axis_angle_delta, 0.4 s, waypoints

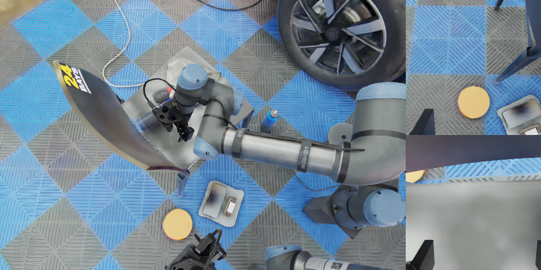R 684 84 503, 3 35 -93, 100 -6 1, 80. L 370 299 756, 49 3 -87, 3 -100 -2, 88. Camera 400 207 1383, 22 -21 -95, -70 -72 0

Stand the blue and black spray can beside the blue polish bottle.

right position: 10.3 -3.7 0.4; rotation: 0.23 0.01 -0.97 12.4; gripper: 8.0
